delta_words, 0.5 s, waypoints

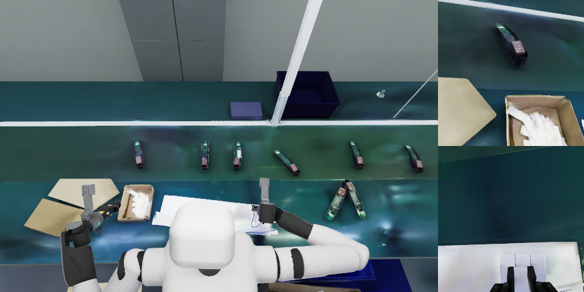R 219 1206 433, 5 93 38, 99 0 -13, 15. L -466 1143 430, 15 69 70, 98 -19 -2, 25. Camera 1258, 1 83 55, 100 -2 0

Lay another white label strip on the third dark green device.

R left 1 up 1 near 7 tipnear 1 open 1 L right 0 tipaway 0 open 1
